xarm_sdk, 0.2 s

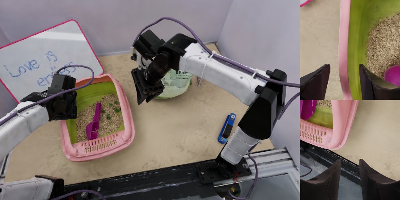R 245 -33 219, 19 41 -89, 33 -88 -33, 30. L 285 289 127, 55 35 -76, 13 -93 -33, 49. Camera -124 1 749, 56 -9 -82, -16 -99 0
right.set_servo_cartesian([245.3, -33.5, 218.8, -159.6, -17.9, 14.2])
right.set_gripper_position(288)
left.set_servo_cartesian([285.2, 289.1, 127.4, -156.2, -34.0, -6.1])
left.set_gripper_position(477)

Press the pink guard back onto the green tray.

right.set_servo_cartesian([245.2, -33.4, 218.8, -159.6, -17.9, 14.3])
right.set_gripper_position(291)
left.set_servo_cartesian([280.3, 274.6, 174.2, -157.1, -35.3, -5.8])
